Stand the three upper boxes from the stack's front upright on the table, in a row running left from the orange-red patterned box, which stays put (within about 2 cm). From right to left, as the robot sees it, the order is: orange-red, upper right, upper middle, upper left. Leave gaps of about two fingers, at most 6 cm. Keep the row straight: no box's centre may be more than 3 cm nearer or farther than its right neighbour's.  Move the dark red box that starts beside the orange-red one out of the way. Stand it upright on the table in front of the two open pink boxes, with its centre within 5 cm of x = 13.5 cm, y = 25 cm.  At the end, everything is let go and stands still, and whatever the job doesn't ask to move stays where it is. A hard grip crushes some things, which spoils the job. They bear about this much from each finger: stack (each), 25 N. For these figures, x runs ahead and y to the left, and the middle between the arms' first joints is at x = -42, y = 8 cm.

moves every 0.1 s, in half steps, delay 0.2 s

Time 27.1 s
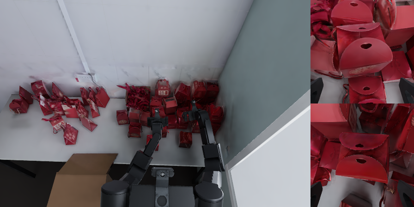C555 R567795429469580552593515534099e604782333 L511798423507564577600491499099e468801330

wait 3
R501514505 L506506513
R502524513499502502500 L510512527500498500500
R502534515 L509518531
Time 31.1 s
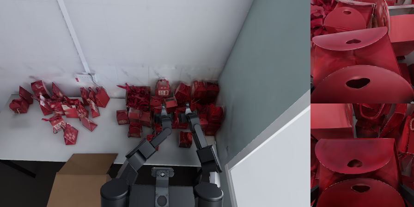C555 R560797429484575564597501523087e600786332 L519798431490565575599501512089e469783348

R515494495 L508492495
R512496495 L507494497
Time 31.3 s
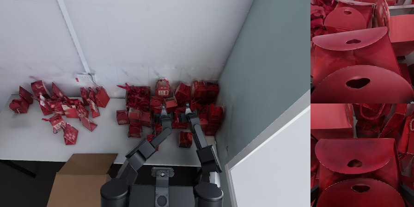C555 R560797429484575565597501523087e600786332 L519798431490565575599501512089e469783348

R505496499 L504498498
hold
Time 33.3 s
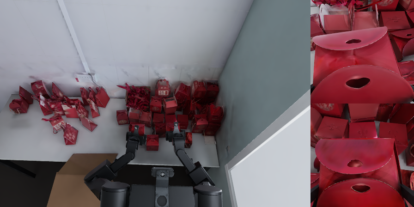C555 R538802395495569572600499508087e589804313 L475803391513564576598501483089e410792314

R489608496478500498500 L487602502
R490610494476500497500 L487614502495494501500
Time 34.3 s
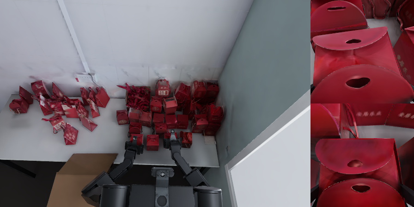C555 R537829392497580560600498507087e586808306 L472831388515563576598501480089e409797301

R485512494496498502509 L495508504500498500508
R485510494 L498510499
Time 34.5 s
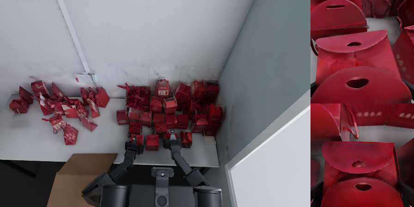C555 R537829392497580561600499507095e586808306 L472831388514564576598500481095e410798300

R491492480 L497496482
R498474468 L492478467
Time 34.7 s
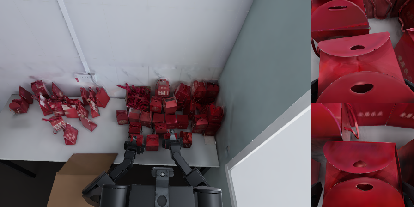C555 R536829392496580560600499507099e586808306 L472832388514564576598500481099e410798300

R498444460 L494452452
R495428453 L490434446
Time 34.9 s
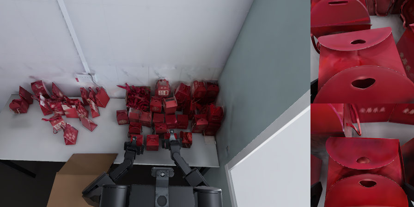C555 R536829390496581558600500507099e585809306 L471832386513565575598501482099e410798299

R497424459525498501500 L496418456
R497426461542498504500 L508408463
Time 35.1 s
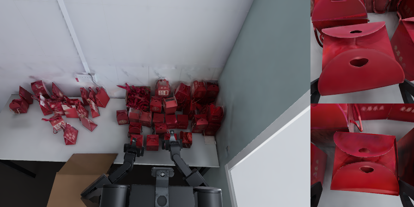C555 R535823386496582558600500507099e586809304 L471829381513566574598501482099e408798296

R493452456530496504500 L513416478505504496500
R496464467522498502500 L513430487507504497500
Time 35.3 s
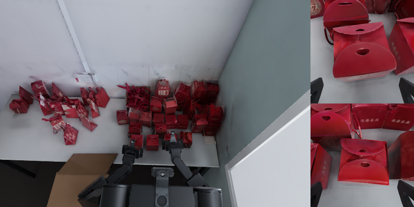C555 R535815383496574567600500506099e587810302 L470822377512566574599501483099e406796295

R498476487513498501500 L504454498506502501500
R501492491 L505472503505504499500
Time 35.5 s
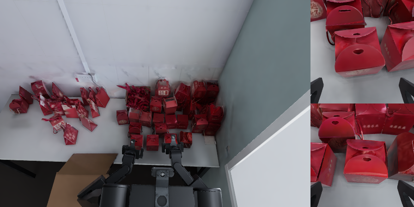C555 R534811379495567574600500507099e587811297 L471816374513566574599500483099e405796295

R504500498 L502486504
R504500498 L501488503
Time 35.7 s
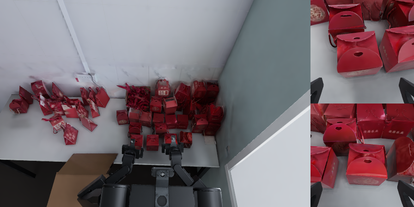C555 R534809379494564576600501507099e587811296 L471813374513566574599500483099e405796295

R502500497 L501488503
R502500497 L501488503
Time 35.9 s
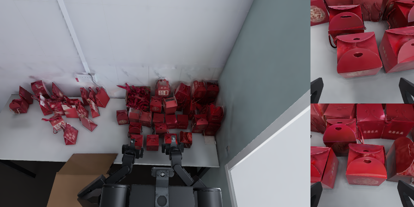C555 R534809379494564576600501507099e588811296 L471813374513565575599500483099e405796296

L502490501
L503494499
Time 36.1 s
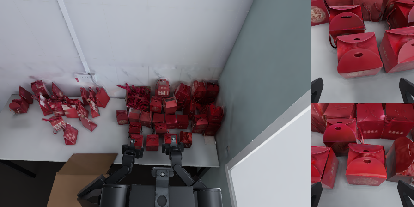C555 R534809378494564576600500507099e588811296 L471813374513565575599500483099e405796296

hold
hold
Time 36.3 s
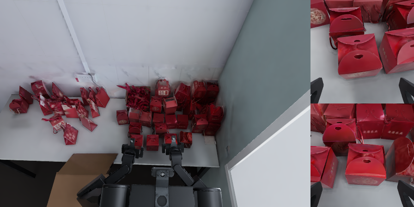C555 R534809378494564577600500507099e588811296 L471812374513565575598500483099e404795296

hold
hold
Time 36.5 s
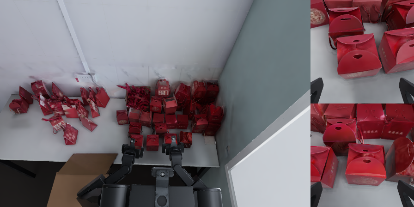C555 R534809378494564577600500508099e588811296 L471812374514565575598500482099e404795296

hold
hold
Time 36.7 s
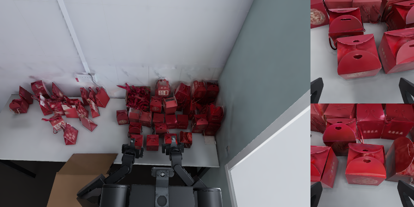C555 R534809378494564577600500508099e588811296 L471812374514565575598500482099e404795296

hold
hold
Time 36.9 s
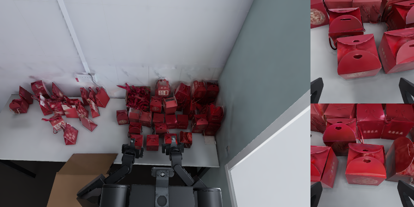C555 R534809378494564577600500508099e588811296 L471812374514565575598500482099e404795296

hold
hold
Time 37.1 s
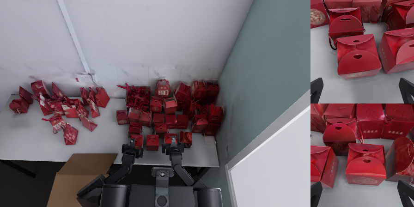C555 R534809378494564577600500508099e588811296 L471812374514565575598500482099e404795296

hold
hold
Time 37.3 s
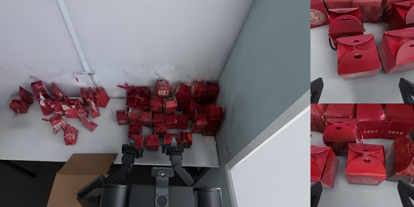C555 R534809378494564577600500508099e588811296 L471812374514565575598500482099e404795296

hold
hold
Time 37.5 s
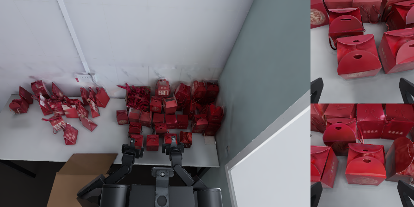C555 R534809378494564577600500508099e588811296 L471812374514564575598500482099e404795296

done
